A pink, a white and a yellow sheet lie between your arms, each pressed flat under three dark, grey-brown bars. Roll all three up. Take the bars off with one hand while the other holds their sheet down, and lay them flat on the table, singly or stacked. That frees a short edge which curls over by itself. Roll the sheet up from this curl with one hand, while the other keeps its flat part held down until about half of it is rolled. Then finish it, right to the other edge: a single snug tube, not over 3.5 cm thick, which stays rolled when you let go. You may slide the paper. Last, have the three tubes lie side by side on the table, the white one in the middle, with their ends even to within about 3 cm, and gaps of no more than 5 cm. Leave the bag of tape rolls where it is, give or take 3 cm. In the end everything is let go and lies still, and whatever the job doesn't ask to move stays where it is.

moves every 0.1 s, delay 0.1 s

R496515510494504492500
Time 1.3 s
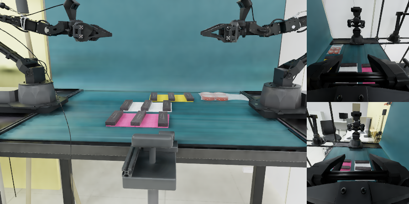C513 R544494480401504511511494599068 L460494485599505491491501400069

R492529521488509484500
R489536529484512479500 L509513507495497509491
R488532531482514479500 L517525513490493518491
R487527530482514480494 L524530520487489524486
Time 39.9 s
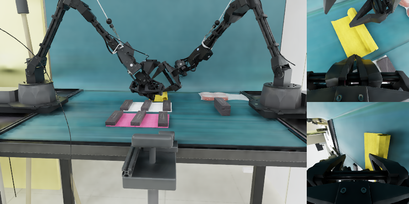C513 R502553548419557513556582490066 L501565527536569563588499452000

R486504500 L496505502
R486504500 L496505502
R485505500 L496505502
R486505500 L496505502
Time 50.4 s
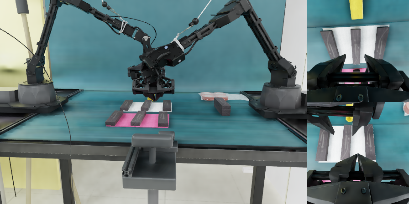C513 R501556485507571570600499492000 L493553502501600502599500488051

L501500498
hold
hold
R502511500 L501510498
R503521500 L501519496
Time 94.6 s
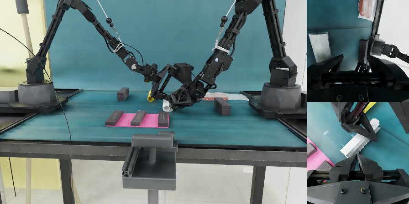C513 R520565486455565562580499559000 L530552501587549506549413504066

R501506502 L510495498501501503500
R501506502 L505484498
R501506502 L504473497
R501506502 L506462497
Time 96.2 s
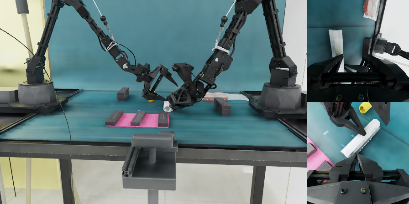C513 R520565486455565562580499559000 L521552501586551506551414503066

R501506502 L500505501
R501506502 L500505501
R501506502 L500506501
R501506502 L500506501
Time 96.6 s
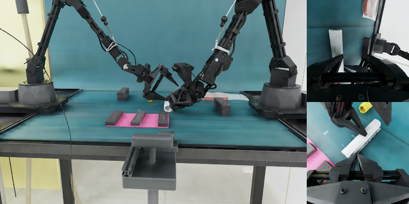C513 R520565486455565562580499559000 L521552501586550506550413503066

R501506502 L499506501
R501506502 L499506501
R501506502 L499506501
R501506502 L499506501
R501506502 L499506501
R501506502 L499506502
R501506502 L499506501
R501506502 L504506501
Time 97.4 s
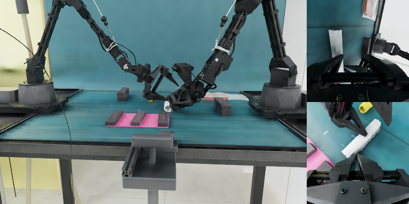C513 R520565486455565562580499559000 L521552501586550506550413503066

R501506502 L510507502
R507497502 L513506502
R514488502 L514507501
R519480502 L514507501
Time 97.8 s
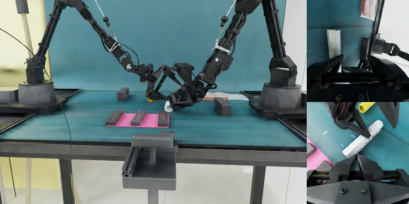C513 R521565486456566562581498559000 L525552501587550506550413504066

R518473500 L514506500
R511480499 L509496501501501502500
R505489500 L505485501
R502496501 L504475500
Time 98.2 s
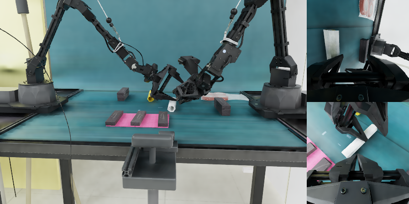C513 R526559486457566561581499559000 L529552500586551506551414504066

R501497501 L505464500
R500496501 L507465500
R500496501 L508468500502501496500
R500498501 L508474500502501496500
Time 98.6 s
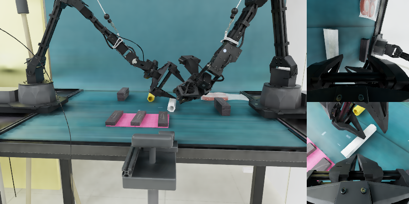C513 R526559486457566561581499558000 L528550501583555506555417504067

L508476501501501496500
L509476501501501495500
L508476501501501495500
L506482500501500496500
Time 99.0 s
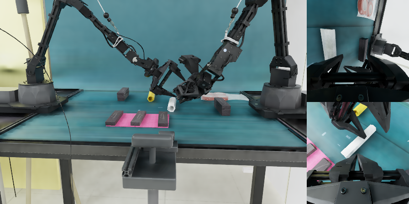C513 R526558486457566562581499558000 L529546500584554505554416503067

L503489501
L502495500
L501498500
L501498500
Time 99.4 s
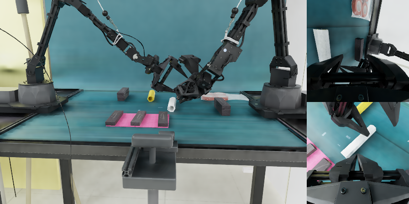C513 R526558486457566562581499558000 L530544501585552506552415503067

hold
hold
R495490492502502500500 L485504484498502510500
R490479484504504500500 L471507468496505519500
R477479466507509501500 L460510454495506526493
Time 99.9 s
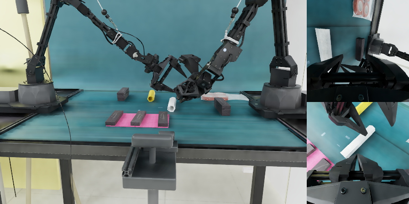C513 R526556485459565565582495556000 L527543498580559504559419504067

R469485454509514502500 L454516448495507529493
R467495446508518501500 L452518451498507530491
R467500444505521501500 L451518454499507530495
R468503446501525502500 L453516455500507530494
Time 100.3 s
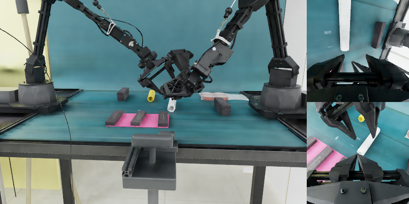C513 R514552468472557578592492539000 L511547481556583496583444500057

R468504447497527502500 L457512455501507529500
R469505448493527502500 L458511456502506529500
R470506450490526502500 L458512456504506529500
R472508451486524503500 L458516458506506530500
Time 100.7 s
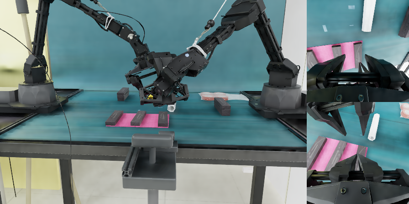C513 R504554453494559580599495511000 L499549468530595495595469492054

R472510452483522504500 L457519460507507530500
R481506468488513503500 L471516475505504520500
R490500486494506502500 L484512489503501511500
R495496496497502501500 L493510499502499505500
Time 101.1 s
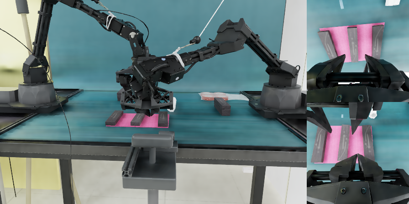C513 R496558440510570571599498489000 L488551455504600499598496483054

R496496499 L496510502502498504500
R496496500 L496510502502498504500
R496496500 L495510502501499504500
R497497500 L497506502
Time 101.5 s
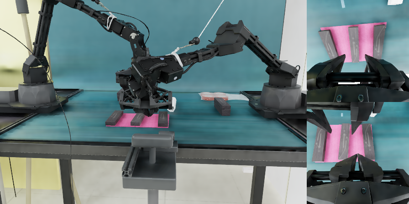C513 R496557439510571570599498488000 L487552456503600500599497483054

R498498500 L498504501
L498503501
hold
hold
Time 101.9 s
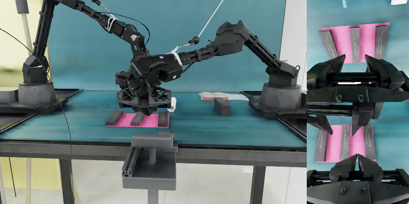C513 R495557439510571570599498488000 L487553456501600500599499484054

hold
R501510501501499500500 L500510501500499500500
R501520501501498501500 L500520500
R501524501 L500526500501498500500
R502523502 L497529500501497500500
R502520502 L497525500
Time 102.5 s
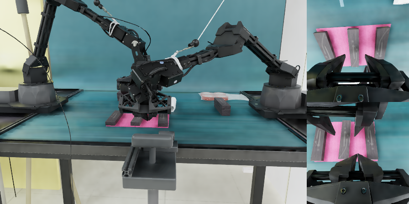C513 R495562440508571570599499490000 L488559456502600500599498486054

R502520501 L496520500
R502514501 L496512500
R502509501 L496507500
R503509501 L495504500
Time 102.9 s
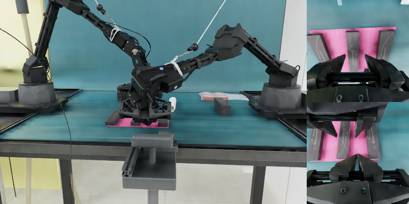C513 R495565440507571570599500490000 L488564456502600501599498487054

R503509501 L495504500
R503509501 L496502500500501501489
R503509501 L495503501501501501489
R503508501 L497501500500500501466
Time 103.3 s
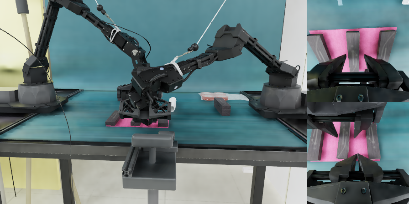C513 R495565440507571570599500490000 L488565456502600501599498487047

R503509500 L497500500500501501472
R503509501 L498484504500500501484
R503509501 L500467509500500500487
R503509501 L486463513500500499487
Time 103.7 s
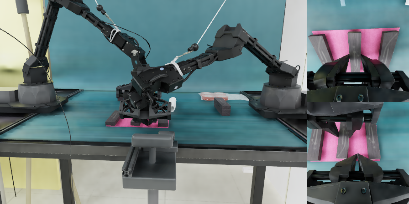C513 R495565440507571570599500490000 L486564457500600502599501487029

R503508501 L476464516499499497487
R503508501 L454477517
R503508501 L440487517
R503509501 L432493517
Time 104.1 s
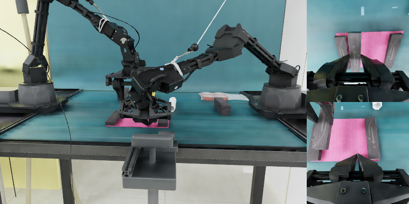C513 R495565440507571570599500490000 L474555462500600502599500487029

R503509501 L430496516499499499490
R503508501 L429498516
R503508501 L428499515
R503509500 L442507512
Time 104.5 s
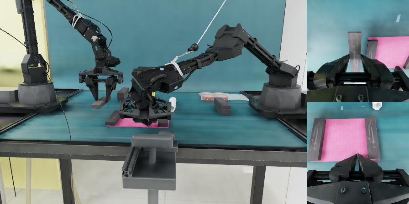C513 R495565440507571570599500490000 L450554469501600501599499489029

R503508500 L455515508500499500490
R503508500 L475525504
R503508500 L489532501
R503508500 L497527500
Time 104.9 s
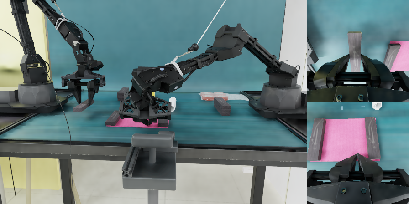C513 R495565440507571570599500490000 L436560472502600500599498490029

R503508500 L498521500
R503508500 L497512500
R503508501 L497507500
R503508501 L497504501
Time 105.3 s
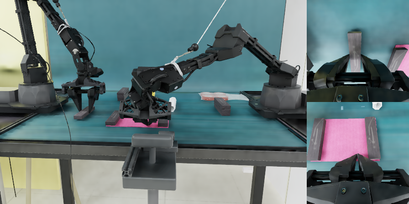C513 R495565440507571570599500490000 L436565472503600500599497490029

R503509500 L497504501
R503508500 L497504501
R503508500 L498502500
R503508500
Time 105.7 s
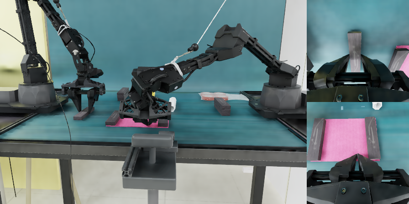C513 R495565440507571570599500490000 L436565472502600500599498490029

R503508501
R503508501
R503508500
R503508501
R503508500
R503508500
R503508501
R503508500
R503508500 L500500500500500500518
R503508500 L500499500500500500518
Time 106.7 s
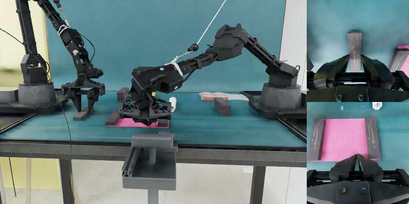C513 R495565440507571570599500490000 L436566472502600501599499489031

R503508501 L501483500500500500513
R503508501 L501467500
R503508500 L521466491
R503508500 L540474482500500500500
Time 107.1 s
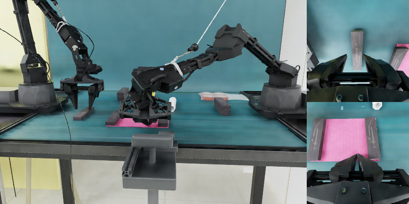C513 R495565440507571570599500490000 L435560472500600501599501490045

R503509500 L555484475500500500506
R503508500 L562489471500499499506
R503508501 L566491470
R503508501 L567491470499499497500
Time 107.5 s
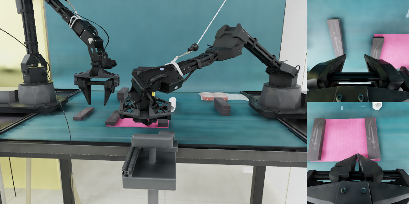C513 R495565440507571570599500490000 L452555464498600502600502491051

R503508500 L545492480499499497500
R503508501 L524493491499499497500
R503508500 L510494496
R503508501 L507494498
